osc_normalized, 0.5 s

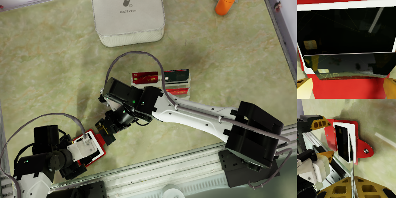R 196 136 94, -27 68 -68, 23 -64 -73, 1. L 140 279 28, 1 -9 -100, -96 -28 1, 80. Camera 144 17 808, 16 -4 -99, -23 -97 0

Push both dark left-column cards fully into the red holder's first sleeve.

[0.000, 0.000, 0.000, 0.000, 0.000, 0.000, 1.00, 0.033, -0.084, 0.008, -0.131, -0.049, 0.030, -0.70]
